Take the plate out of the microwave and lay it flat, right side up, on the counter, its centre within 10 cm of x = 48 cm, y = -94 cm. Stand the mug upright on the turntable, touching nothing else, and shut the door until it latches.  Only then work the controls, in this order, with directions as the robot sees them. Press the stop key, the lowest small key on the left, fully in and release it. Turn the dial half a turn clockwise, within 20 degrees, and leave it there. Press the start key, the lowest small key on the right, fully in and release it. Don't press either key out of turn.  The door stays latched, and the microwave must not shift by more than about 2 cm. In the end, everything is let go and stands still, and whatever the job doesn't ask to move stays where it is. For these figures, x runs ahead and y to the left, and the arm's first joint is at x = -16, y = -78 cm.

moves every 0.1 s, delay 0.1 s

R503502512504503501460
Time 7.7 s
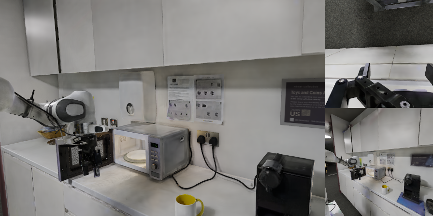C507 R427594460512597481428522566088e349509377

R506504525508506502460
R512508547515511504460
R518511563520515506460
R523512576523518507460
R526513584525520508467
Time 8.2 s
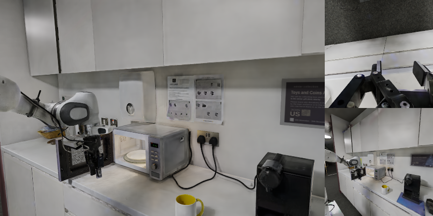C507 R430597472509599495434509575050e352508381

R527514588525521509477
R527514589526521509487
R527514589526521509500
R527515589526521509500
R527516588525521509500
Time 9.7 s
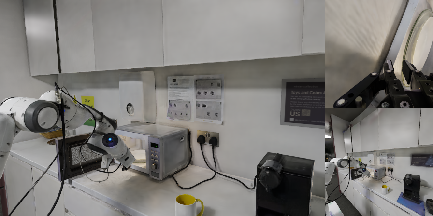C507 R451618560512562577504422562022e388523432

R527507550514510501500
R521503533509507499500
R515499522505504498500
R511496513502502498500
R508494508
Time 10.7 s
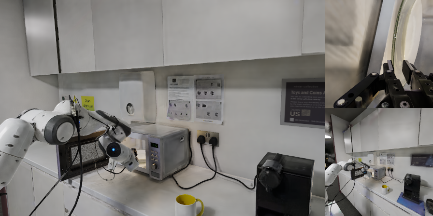C507 R458620575519551584512414550022e395535442

hold
hold
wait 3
R494497508
R487495516
R484494525
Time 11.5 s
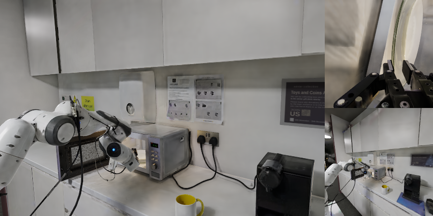C507 R458620576519551584511414550022e395536443

R482495531
R489499531
R497503528
R504507524
R507508520
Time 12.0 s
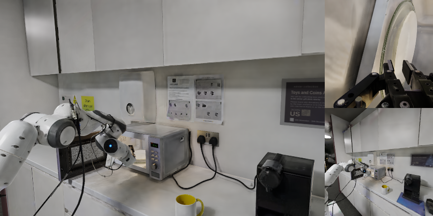C507 R453618584519551584509414550022e394539447

R507508519
R505506518
R503506518
R502506518
R500504515
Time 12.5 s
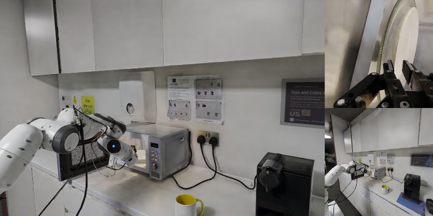C507 R455620589519551584509414550022e395545451

R499503511
R499502507
R499502504
R499502503
R498502503
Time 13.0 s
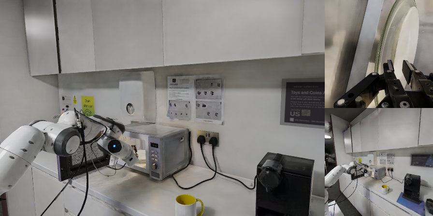C507 R456621592520551584510414550022e395548453

R498502503
R498502502
R498502501
R498501500
R499501500
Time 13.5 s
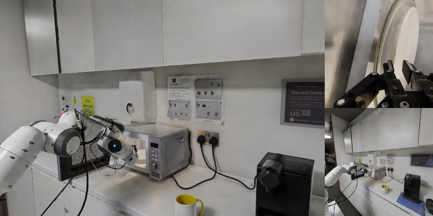C507 R455621593519551584511414550022e395549453

hold
hold
hold
hold
R500501499500500500478
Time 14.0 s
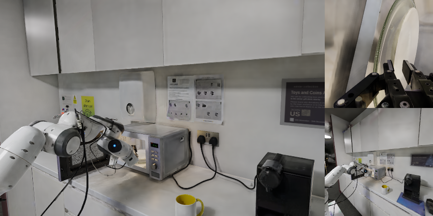C507 R455621593519551584511414550022e395549453

R500501499500500500478
R500501499500500500482
R501496499501500499492
R501494499501500499495
R501494499501500499495
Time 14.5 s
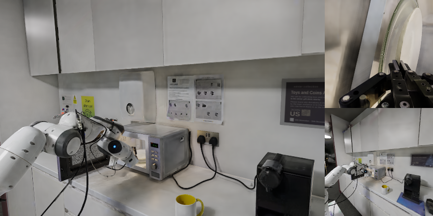C507 R455622593519551584512414550005e395550453

R501494500501500499495
R501494500
R501494500
R501495500
R500495500
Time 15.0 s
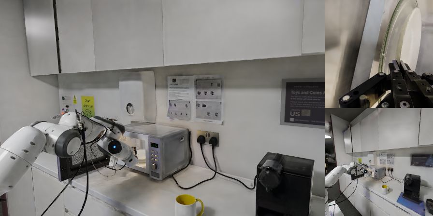C507 R455622593519551584512414550005e396550453

R500495500
R499496500
R495487496502500499496
R492479491504500499496
R482476477505499499496
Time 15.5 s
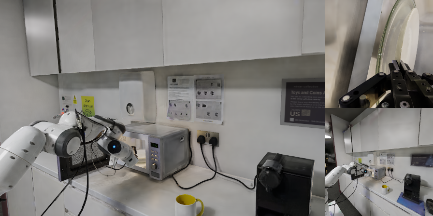C507 R455621593519550584512413549005e396549453

R473477463504498499496
R463483447502496499496
R457489435501495499496
R451493426500495499496
R447494420500495500496
